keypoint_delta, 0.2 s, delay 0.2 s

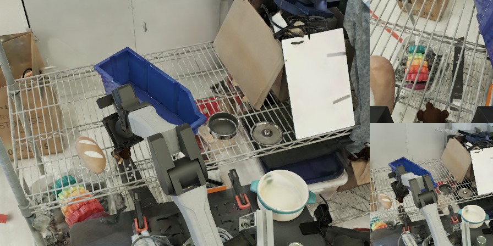R -180 1097 892, -40 81 42, 81 9 58, 31. Camera 1116, 0 74 67, 100 0 0

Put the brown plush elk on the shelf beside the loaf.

R500500501484498489518501512
